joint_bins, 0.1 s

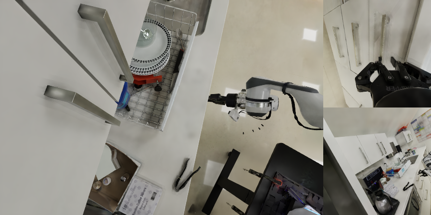R joints -77 78 42 -92 70 161 -68, 592 -349 -97, 82 24 -53, 49 19 85, 41. Camera 688 9 938, 10 -18 -98, -87 -50 0

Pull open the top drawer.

129 129 128 129 128 129 128 122
